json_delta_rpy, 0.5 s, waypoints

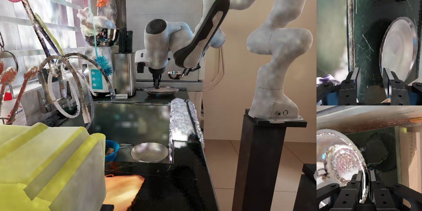R 356 -611 111, 47 -6 -88, -88 11 -47, 8. L 508 -255 111, 4 -70 -71, 0 -71 70, 30. Camera 432 704 296, 7 -95 -29, -100 -7 0

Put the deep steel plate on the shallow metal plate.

{"right": {"position": {"x": 0.1, "y": -0.2, "z": 0.2}, "rotation": {"roll": 0.0, "pitch": 0.0, "yaw": 0.1}, "grip": 0.00}, "left": {"position": {"x": 30.5, "y": 72.9, "z": -4.4}, "rotation": {"roll": 10.4, "pitch": 1.2, "yaw": -13.3}}}
